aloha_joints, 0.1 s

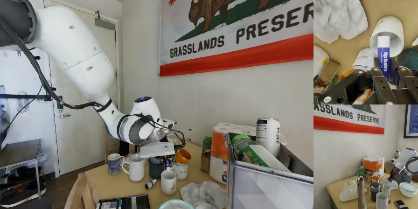R joints -38 22 31 -128 -25 171 -30, 648 -50 171, 43 4 -90, -60 76 -25, 18. Camera 247 -464 517, 62 78 -12, 78 -62 1
[-0.672, 0.382, 0.534, -2.226, -0.445, 2.978, -0.530, 0.21]

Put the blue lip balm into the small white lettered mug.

[-0.636, 0.467, 0.511, -2.155, -0.375, 3.012, -0.412, 0.00]
